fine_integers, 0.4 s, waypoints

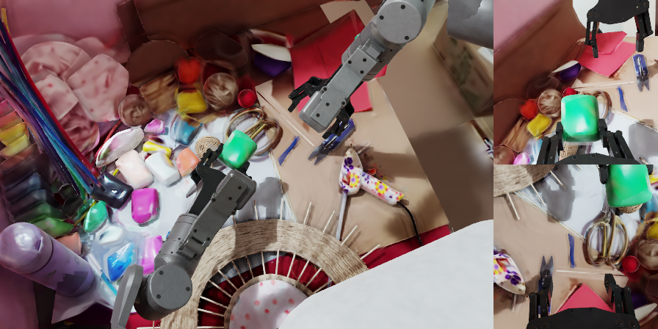R 436 -156 114, 2 40 -92, 81 53 25, 67. L 417 -4 109, 70 -65 -30, -71 -59 -38, 44. Camera 116 85 832, 36 -14 -92, -36 -93 0
43611,-15569,11438,-13319,-25973,-5535,6698,41696,-415,10943,19968,-13010,17280,4355

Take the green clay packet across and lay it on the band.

43374,-11629,14384,-12249,-25346,-7793,6680,42039,-2031,11443,19116,-13881,17706,2128
